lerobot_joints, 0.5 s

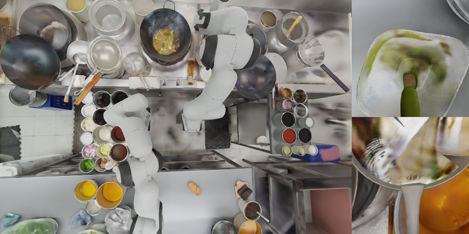R joints 0 21 -7 -114 4 138 36, 612 -303 240, 5 0 -100, -2 -100 0, 11. L joints 31 -60 142 -71 38 119 55, -743 158 150, 1 1 -100, 36 93 1, 7. Camera -89 -3 1053, 7 -8 -99, 0 -100 8
{"right_j1.pos": 0.1, "right_j2.pos": 20.6, "right_j3.pos": -7.3, "right_j4.pos": -114.4, "right_j5.pos": 4.2, "right_j6.pos": 137.7, "right_j7.pos": 36.5, "right_grip.pos": 14, "left_j1.pos": 31.0, "left_j2.pos": -60.3, "left_j3.pos": 141.6, "left_j4.pos": -71.4, "left_j5.pos": 37.6, "left_j6.pos": 118.8, "left_j7.pos": 54.8, "left_grip.pos": 9}

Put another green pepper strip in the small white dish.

{"right_j1.pos": 0.1, "right_j2.pos": 20.6, "right_j3.pos": -7.3, "right_j4.pos": -114.4, "right_j5.pos": 4.2, "right_j6.pos": 137.7, "right_j7.pos": 36.5, "right_grip.pos": 0, "left_j1.pos": 28.3, "left_j2.pos": -66.2, "left_j3.pos": 143.8, "left_j4.pos": -66.9, "left_j5.pos": 38.8, "left_j6.pos": 121.1, "left_j7.pos": 55.1, "left_grip.pos": 11}
